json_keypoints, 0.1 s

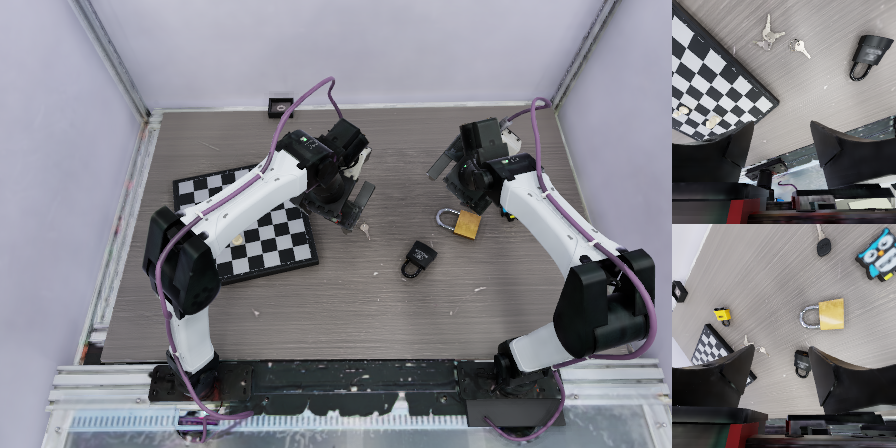R 364 -209 161, 60 -1 -80, -51 -77 -38, 82. L 294 45 164, 28 -14 -95, -49 -87 -2, 82. Camera -172 12 953, 49 2 -87, 0 -100 -3
{"right": {"points": [292.1, -208.2, 256.9, 390.6, -170.0, 180.3, 338.1, -249.0, 141.8]}, "left": {"points": [259.8, 61.6, 278.3, 268.6, 0.7, 163.2, 319.1, 89.9, 165.5]}}

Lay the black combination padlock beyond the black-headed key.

{"right": {"points": [244.7, -152.4, 246.2, 333.4, -128.3, 153.5, 273.4, -208.7, 131.9]}, "left": {"points": [241.6, 102.4, 291.2, 246.8, 39.1, 177.1, 301.7, 126.0, 177.7]}}
